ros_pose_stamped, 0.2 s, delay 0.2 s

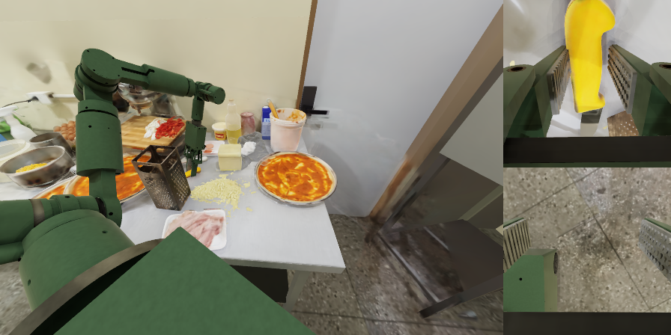R 371 -435 -85, 30 -1 -95, 1 -100 1, 85. L 430 600 20, -33 7 -94, -20 -98 0, 32. Base. Head 35 38. Camera 99 34 504, 64 45 -62, 57 -82 -1
right_pose: {position: {x: 0.3705, y: -0.4350, z: -0.0850}, orientation: {x: 0.988, y: 0.007, z: 0.152, w: 0.005}}
right_gripper: {position: 0.0852}
left_pose: {position: {x: 0.4297, y: 0.5996, z: 0.0200}, orientation: {x: -0.980, y: 0.101, z: 0.169, w: 0.017}}
left_gripper: {position: 0.0323}
base: {forward: 0.0000, left: 0.0000, turn_left: 0.000}
head: {pan: 0.611, tilt: 0.662}

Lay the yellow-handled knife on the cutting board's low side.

right_pose: {position: {x: 0.3706, y: -0.4349, z: -0.0852}, orientation: {x: 0.988, y: 0.007, z: 0.152, w: 0.005}}
left_pose: {position: {x: 0.4291, y: 0.5999, z: 0.0217}, orientation: {x: -0.980, y: 0.100, z: 0.170, w: 0.016}}
left_gripper: {position: 0.0188}
head: {pan: 0.609, tilt: 0.660}
